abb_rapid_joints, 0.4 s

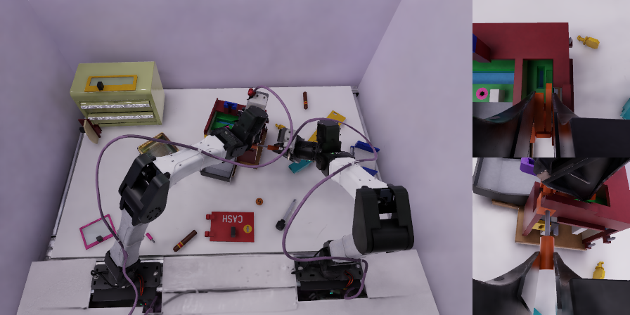R joints 3 85 45 1 -55 -58, 360 -166 140, 41 84 -36, 88 -25 41, 16. L joints -50 122 101 -14 -28 -17, 431 -90 162, 83 -26 -50, -31 -95 -1, 19. Camera -156 -6 958, 51 -3 -86, -4 -100 1
T_ROB_R: MoveAbsJ [2.5,84.8,45.0,1.5,-55.0,-58.4], vmax, fine, tool0;
T_ROB_R: g_MoveTo 16.1;
T_ROB_L: MoveAbsJ [-49.8,121.9,101.4,-13.7,-27.9,-16.6], vmax, fine, tool0;
T_ROB_L: g_MoveTo 19.1;

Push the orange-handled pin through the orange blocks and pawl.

T_ROB_R: MoveAbsJ [1.1,84.6,44.9,0.5,-56.5,-57.8], vmax, fine, tool0;
T_ROB_R: g_MoveTo 0.0;
T_ROB_L: MoveAbsJ [-50.0,122.0,101.6,-14.9,-27.7,-17.2], vmax, fine, tool0;
T_ROB_L: g_MoveTo 0.0;
